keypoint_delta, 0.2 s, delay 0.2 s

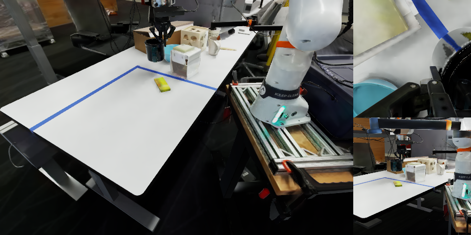R -67 312 938, 2 100 -1, -94 1 -34, 13. Camera 466, 1 66 75, 100 -1 0

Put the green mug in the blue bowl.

R519473561485501496509500505
